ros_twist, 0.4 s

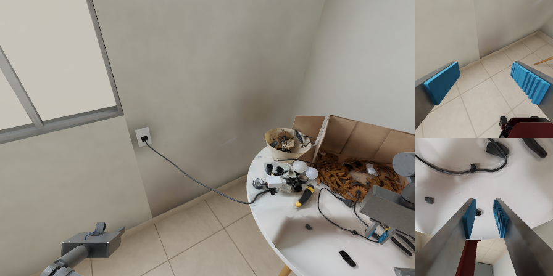R 371 -517 101, 0 0 -100, -61 -79 1, 25. L 462 366 -36, 75 -1 -66, 0 -100 2, 74. Base. Head 0 36. Camera 53 0 696, 81 0 -58, 0 -100 0

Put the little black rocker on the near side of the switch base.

right_twist: {linear: {x: 0.000, y: 0.000, z: 0.000}, angular: {x: 0.00, y: 0.00, z: 0.00}}
right_gripper: {position: 0.025}
left_twist: {linear: {x: 0.000, y: 0.000, z: 0.000}, angular: {x: 0.00, y: 0.00, z: 0.00}}
left_gripper: {position: 0.074}
cmd_vel: {linear: {x: 0.041, y: -0.004}, angular: {z: 0.075}}
head: {pan: 0.00, tilt: 0.00}
